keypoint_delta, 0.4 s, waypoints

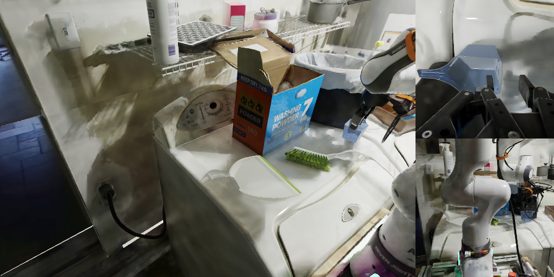R 539 469 753, -1 97 26, -76 16 -63, 34. Camera 559, 0 58 82, 100 0 0

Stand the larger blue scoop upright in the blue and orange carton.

R501532509505499502498501496
